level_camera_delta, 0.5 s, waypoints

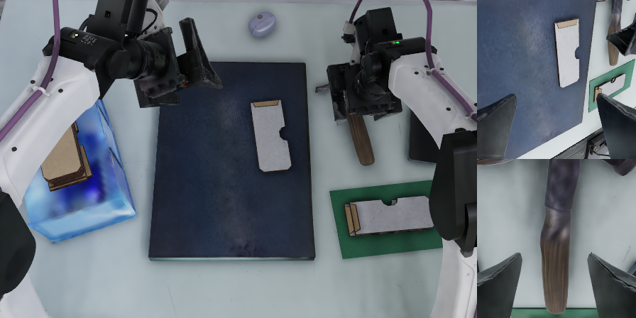R 231 842 449, -2 95 30, 99 -1 13, 70. L -74 703 426, 52 76 40, 82 -57 2, 84. Camera 880, 0 92 39, 100 0 0

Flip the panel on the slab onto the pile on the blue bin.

R345467495497503500515 L500500500500500500499
